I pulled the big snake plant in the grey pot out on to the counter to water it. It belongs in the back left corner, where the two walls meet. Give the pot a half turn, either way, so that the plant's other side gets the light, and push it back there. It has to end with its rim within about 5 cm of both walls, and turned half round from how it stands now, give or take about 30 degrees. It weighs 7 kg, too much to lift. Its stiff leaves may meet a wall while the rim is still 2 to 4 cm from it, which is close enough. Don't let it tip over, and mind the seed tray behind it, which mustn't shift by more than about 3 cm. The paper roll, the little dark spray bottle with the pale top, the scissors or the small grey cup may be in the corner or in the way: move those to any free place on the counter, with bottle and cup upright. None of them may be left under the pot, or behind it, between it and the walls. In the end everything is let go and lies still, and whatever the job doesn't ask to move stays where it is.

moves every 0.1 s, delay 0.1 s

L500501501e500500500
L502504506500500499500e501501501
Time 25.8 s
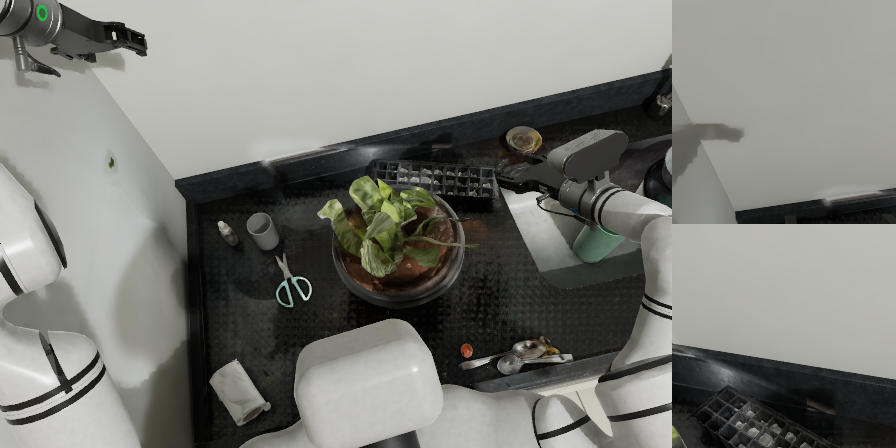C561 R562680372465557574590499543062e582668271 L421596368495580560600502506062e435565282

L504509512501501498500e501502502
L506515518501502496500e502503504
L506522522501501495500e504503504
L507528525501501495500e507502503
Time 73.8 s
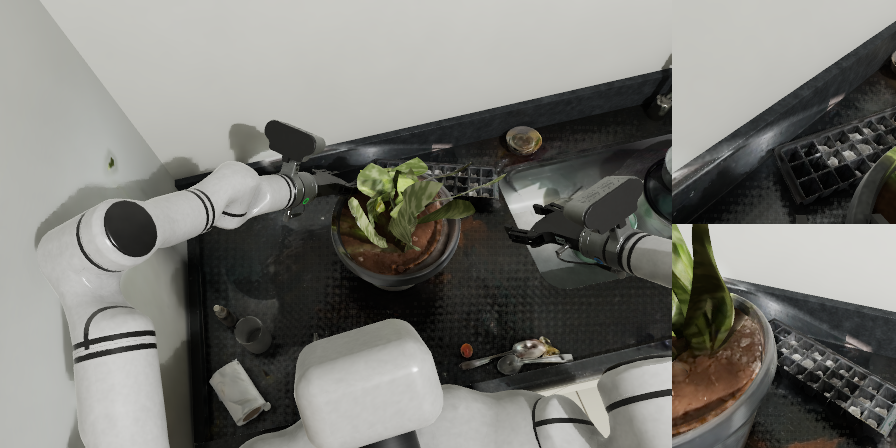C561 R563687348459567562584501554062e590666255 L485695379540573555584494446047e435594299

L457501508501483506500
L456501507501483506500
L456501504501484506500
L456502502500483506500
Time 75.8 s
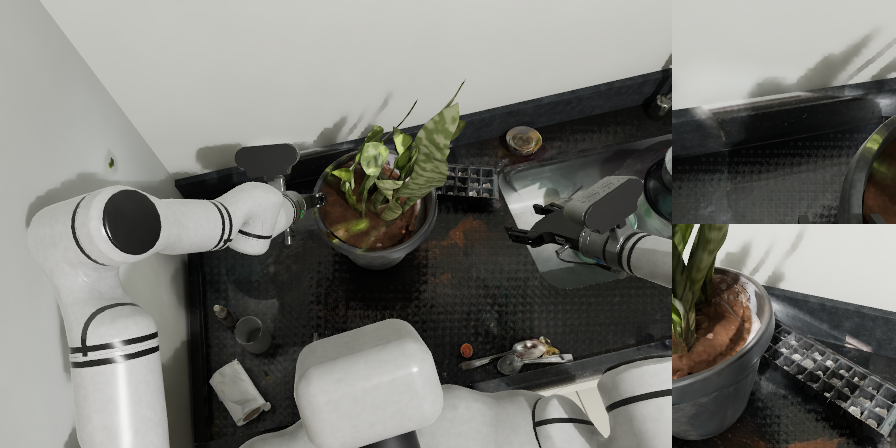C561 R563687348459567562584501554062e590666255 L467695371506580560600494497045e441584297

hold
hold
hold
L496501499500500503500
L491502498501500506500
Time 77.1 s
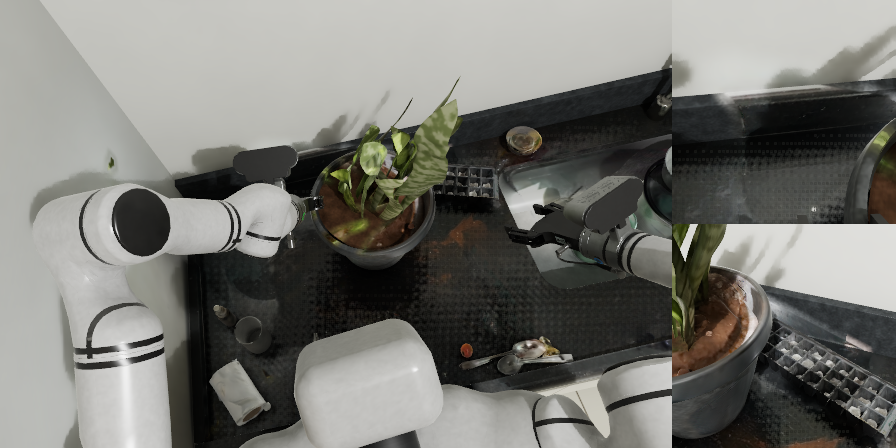C561 R563687348459567562584501554062e590666255 L464695367498581558599496509047e445581296

L475504484498486504500
L476504484497485504500
L476504482497485504500
L477505481497485503500
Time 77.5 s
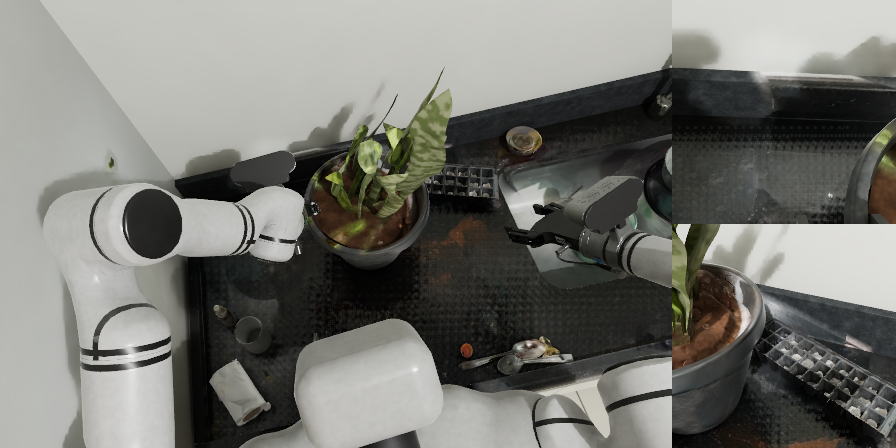C561 R563687348459567562584501554062e590666255 L461695362489583555597496526047e448580295

L478505480497486503500
L478505478496486503500
L479505477496486503500
L480506476496485503500
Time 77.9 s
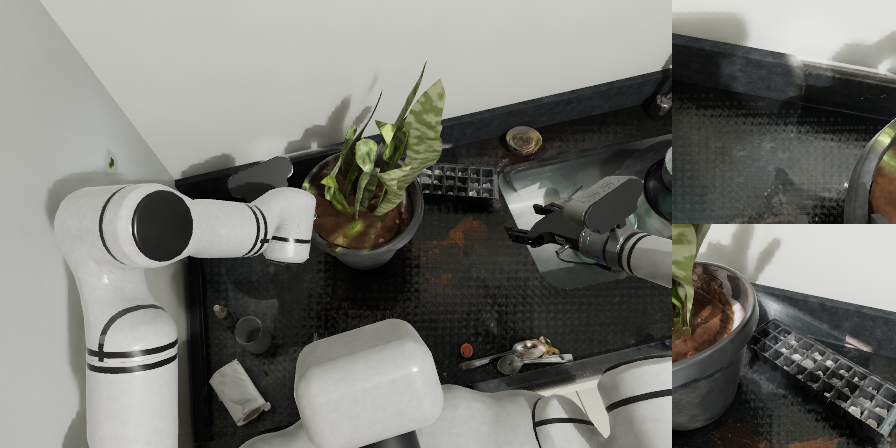C561 R563687348459567562584501554062e590666255 L460694358483584551592495539047e451579294

L481506476496485503500
L482506475496485503500
L483506474495485503500
L484506474495485503500
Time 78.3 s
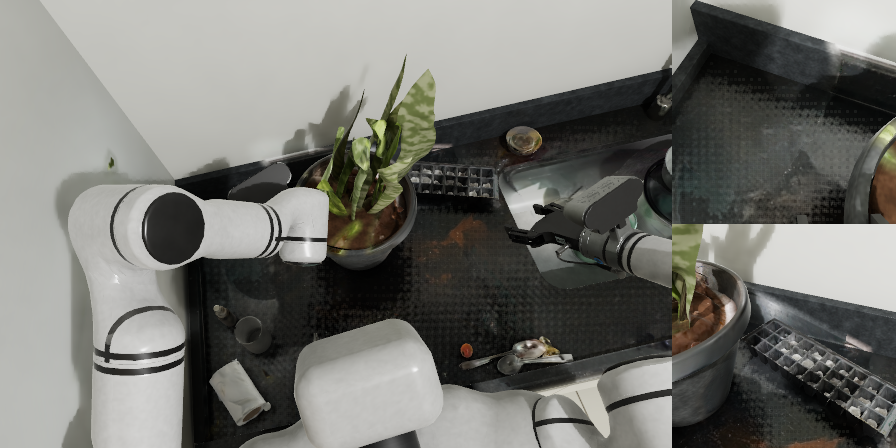C561 R563687348459567562584501554062e590666255 L459694351475586545583495556047e454579294

L485507473495485502500
L486507472495485502500
L488507471495485502500
L489507470495486502500
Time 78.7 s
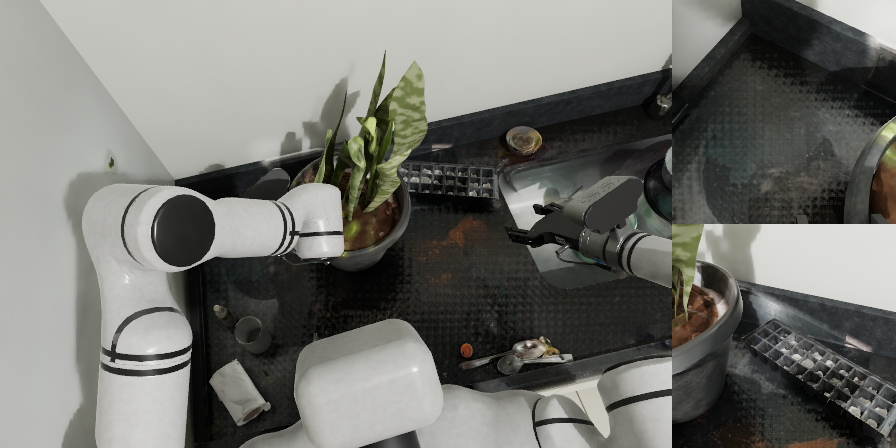C561 R563687348459567562584501554062e590666255 L459694346470587539573495568047e456579294

L490507470495486502500
L491507470495485502500
L493507469494485501500
L494507468494486501500
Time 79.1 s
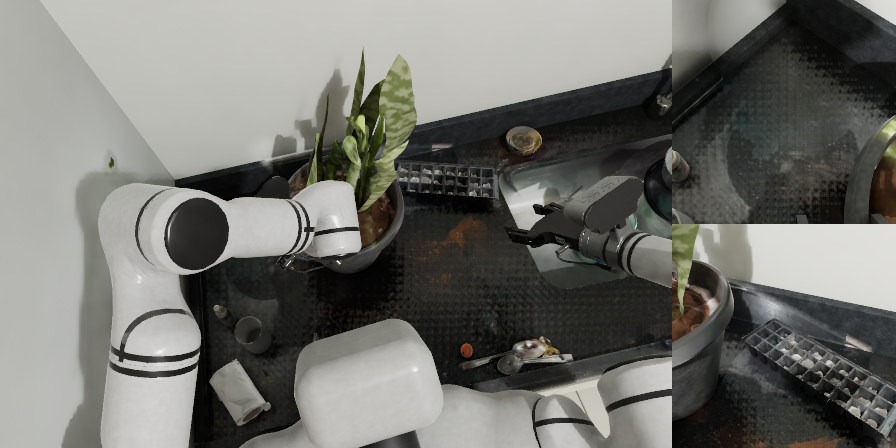C561 R563687348459567562584501554062e590666255 L460694341466588532561495579047e459580294

L495507468494487501500
L497507468494488501500
L498508467494487500500
L499508467494487500500
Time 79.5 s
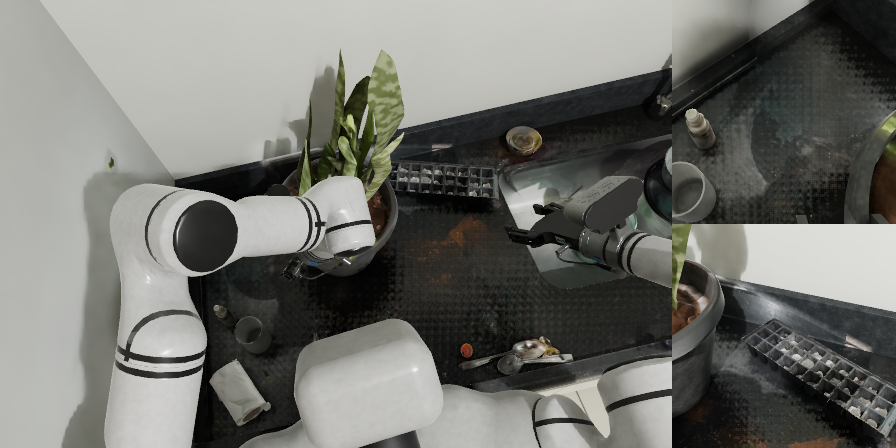C561 R563687348459567562584501554062e590666255 L462694335463590525546494588047e461580293

L501507467494488500500
L500500500500500500500
L500500500500500500500
L495500505501497499500
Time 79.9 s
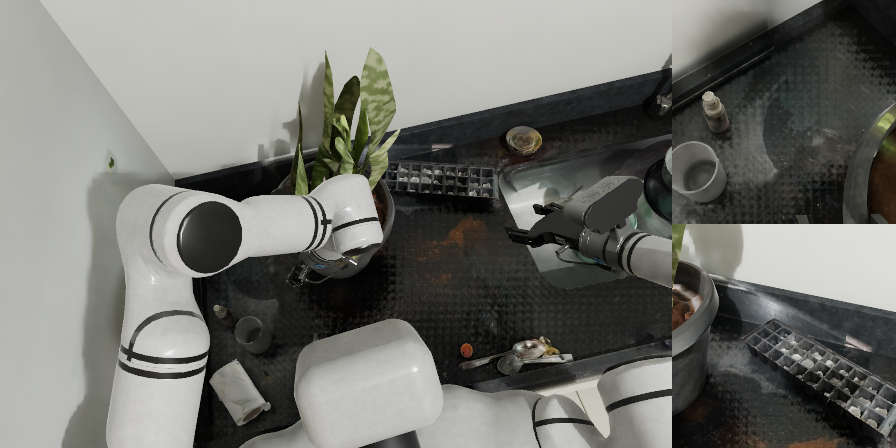C561 R563687348459567562584501554062e590666255 L462694334463590523543495590046e461581293

L497500502
L498500502
hold
hold
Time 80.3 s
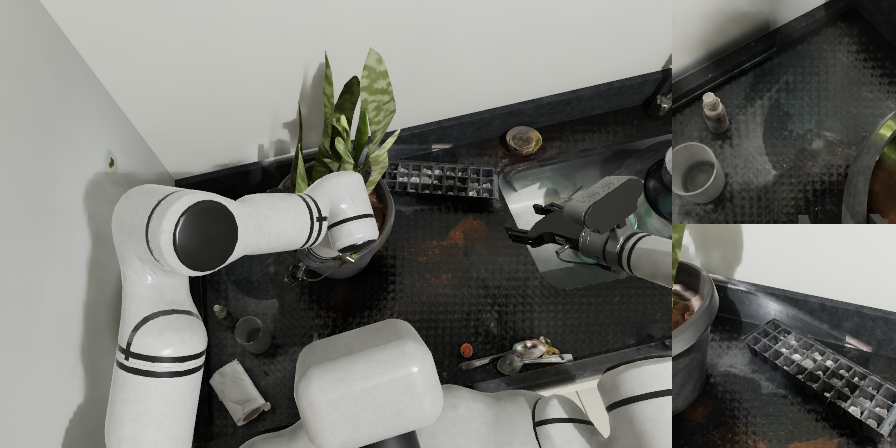C561 R563687348459567562584501554062e590666255 L462694334463590523542494591045e461581294

L499503495497499502500
L499507490494499504500
L499508485495497502500
L499508481497495500500
L501507478496493499500
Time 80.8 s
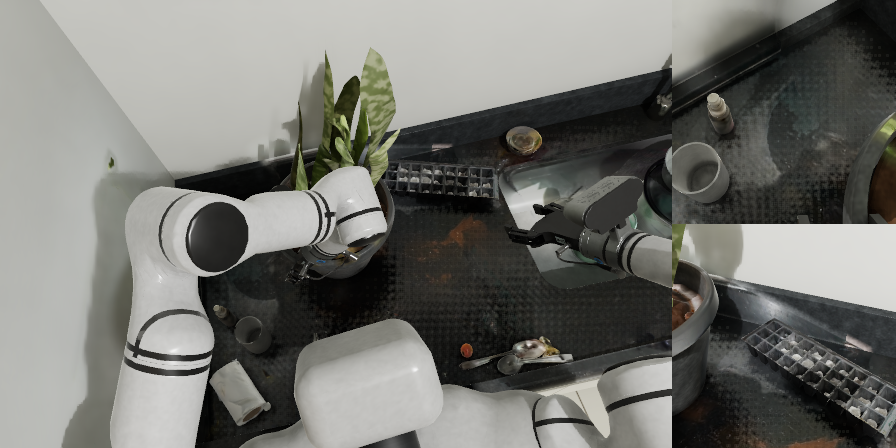C561 R563687348459567562584501554062e590666255 L462695334461590521539496592046e462583294

L504506475495491499500
L506506472495490499500
L507507472495490499500
L508507472494490498500
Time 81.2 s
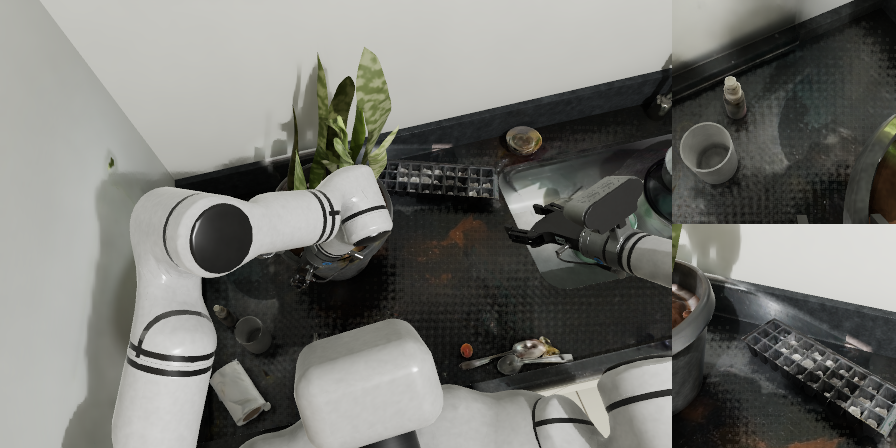C561 R563687348459567562584501554062e590666255 L464695331461591516529495596047e463583294

L509507473494490498500
L510507472494490498500
L512507472495491498500
L513507472494491497500
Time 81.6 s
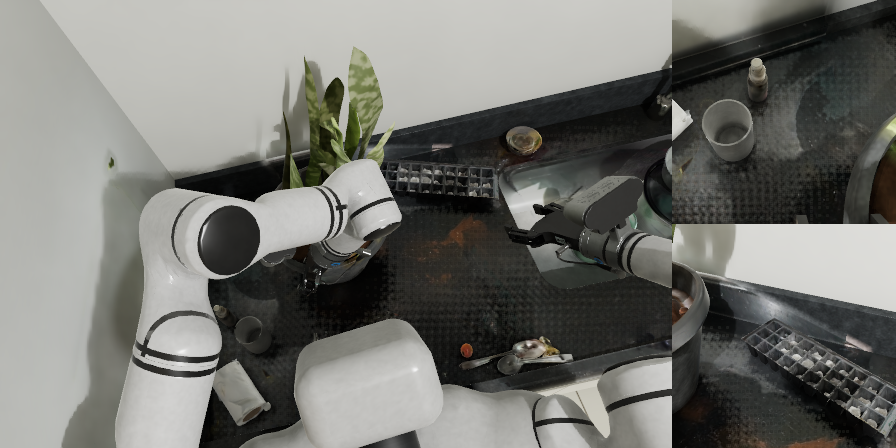C561 R563687348459567562584501554062e590666255 L467695328461592512517495598047e465584294

L514507472494491497500
L515508473495490497500
L516508473495490497500
L517507472494491496500
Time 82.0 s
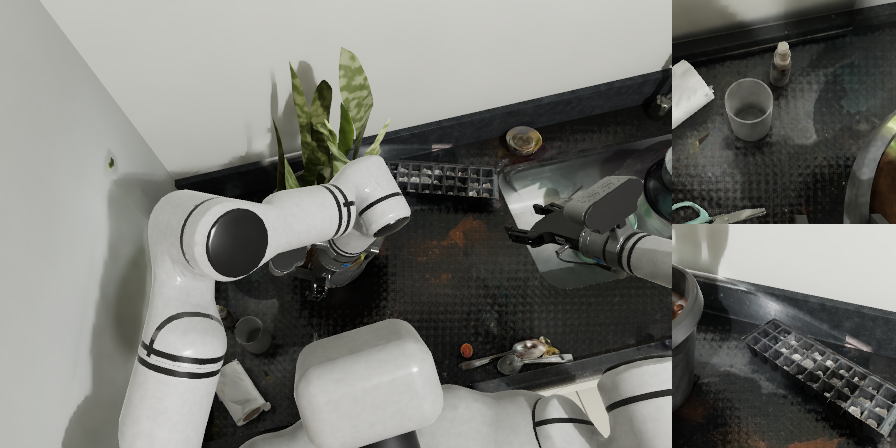C561 R563687348459567562584501554062e590666255 L470695325462592507505494600047e466585294

L518507472494491496500
L519508473494490496500
L520508473494490496500
L521508473494491496500
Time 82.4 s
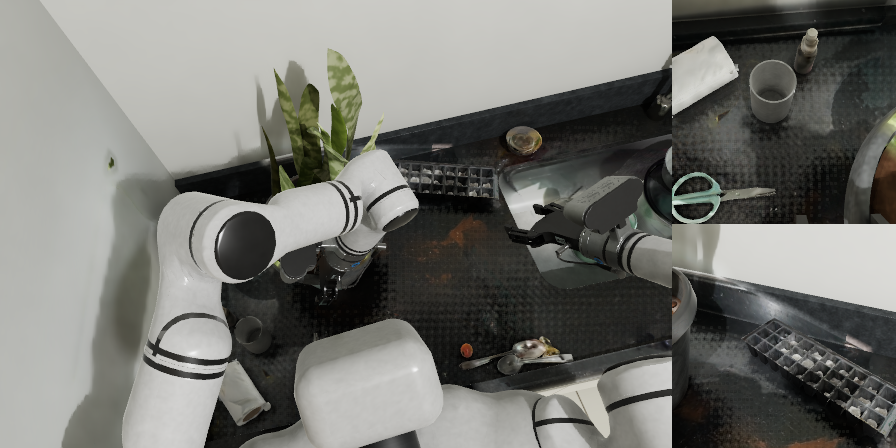C561 R563687348459567562584501554062e590666255 L473694323464593503492494599047e468586294

L523508473494491495500
L524508473495490495500
L525508473495490495500
L525508474494491494500
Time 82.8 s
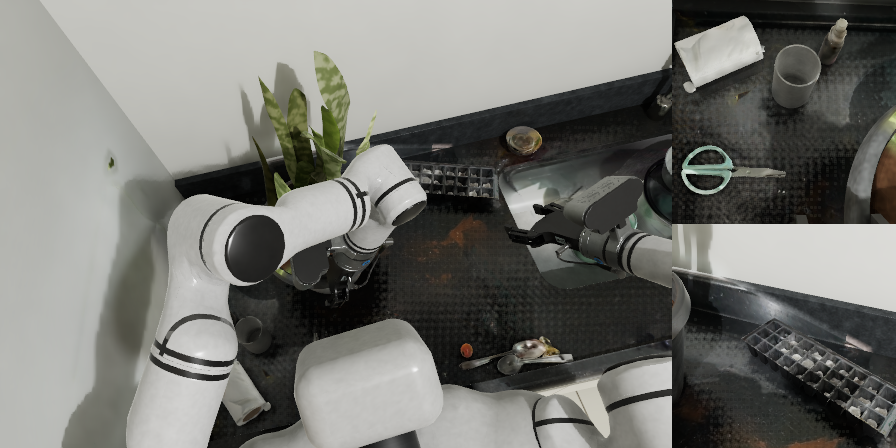C561 R563687348459567562584501554062e590666255 L477695321466594500479493598047e470588294

L526508474494491494500
L526508475494491494500
L500500500500500500500
L500500500500500500500
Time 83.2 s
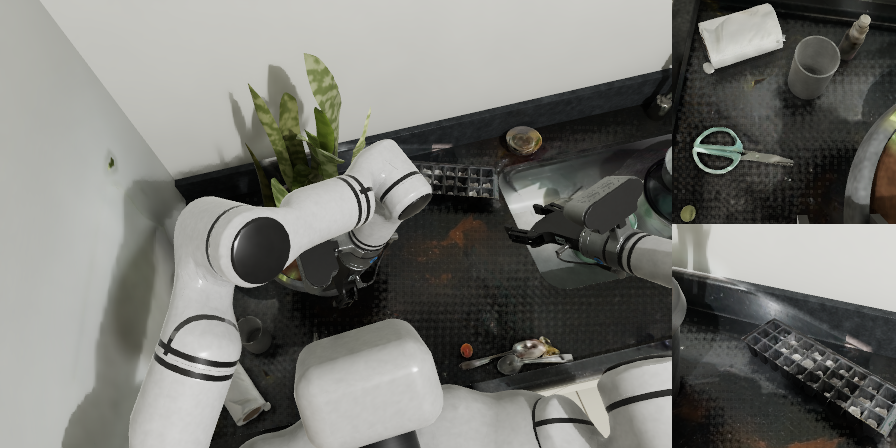C561 R563687348459567562584501554062e590666255 L479694321468595498474494596046e470588294

L496500500
L498500499
L497501499
hold
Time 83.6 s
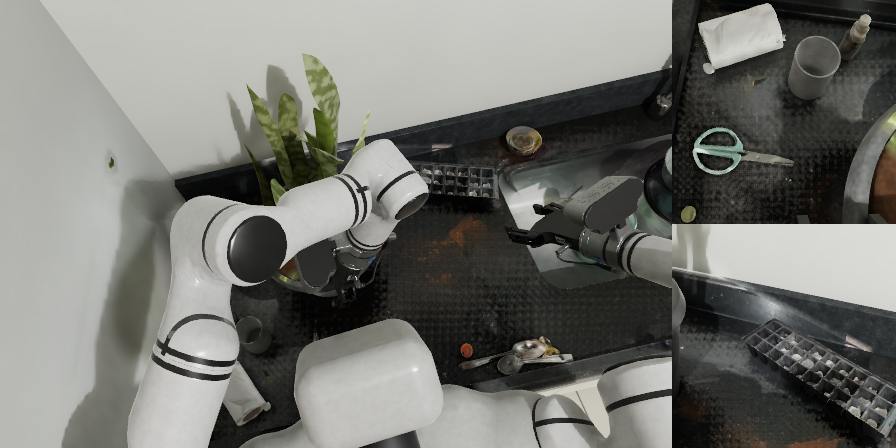C561 R563687348459567562584501554062e590666255 L479694321468595498472493596045e470588294

hold
hold
R486506498500496501500 L499496501
R472513495501492501500 L498492503
R466516493501491502500 L499489505
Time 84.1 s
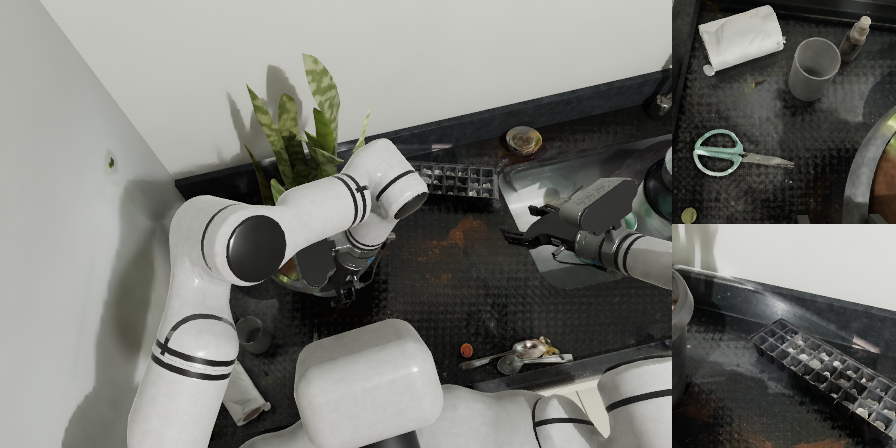C561 R558690347455566560580501559062e588667255 L478693321467594497472494596045e469588294

R480510495501495502500 L501492504
R480510496501495501500 L499492499
R473513495501492501500e495501492 L495489495
R467516493501491502500e495501491 L494487494
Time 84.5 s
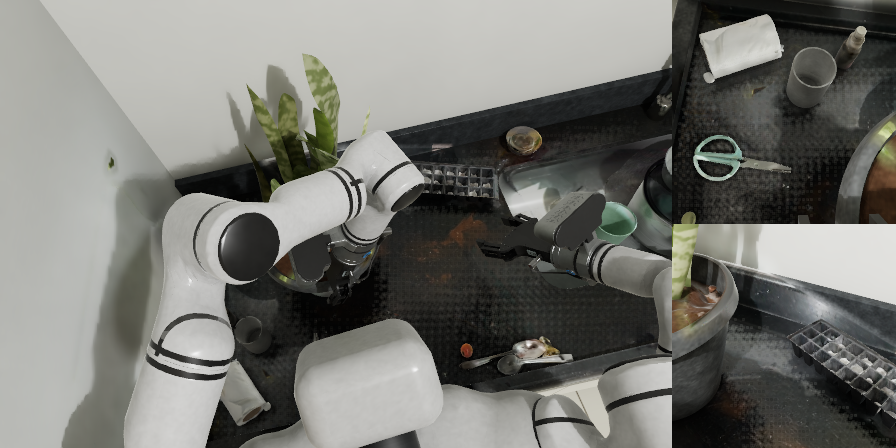C561 R547694345447564556574501567062e583669252 L476690320467594497472494596045e467585294

R483511495501495501500 L497491497
R481511495500495501500 L492496491500499499500
R473513494501493501500 L484498483499499498500
R466515493501491502500e499500495 L478498480
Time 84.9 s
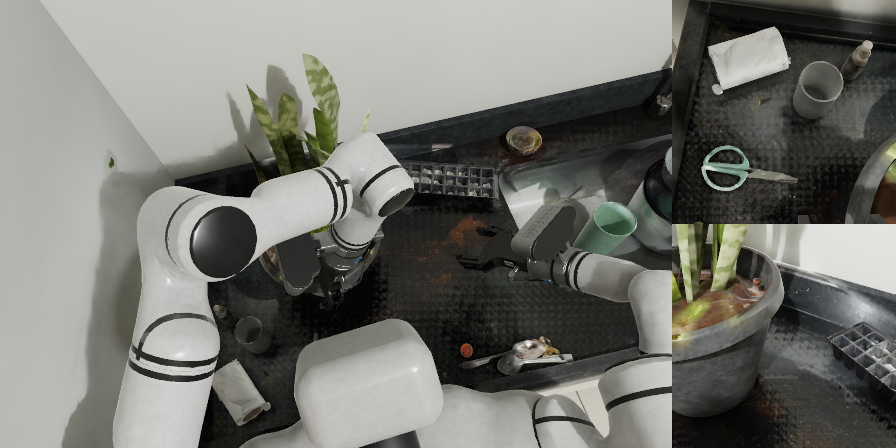C561 R537700342441563551567501574062e582669250 L472688315469595495471495595045e463580292

R480510496501495502500e508496495 L485498489500499499500
R484511496501495500500 L486499488
R476514495501492500500 L481501483500498499500
R466515493501490502500 L475501477
